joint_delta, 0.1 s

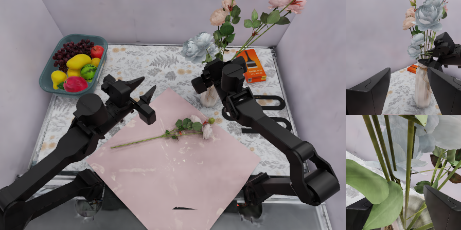R joints 30 80 57 9 18 -21, 417 -130 266, 95 19 -24, 28 -87 41, 40. L joints -39 50 45 4 1 0, 264 90 343, 77 -64 -1, -64 -77 0, 44. Camera -94 11 845, 46 0 -89, 3 -100 1

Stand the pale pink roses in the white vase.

R501498497499500502501 L500500500500500500501
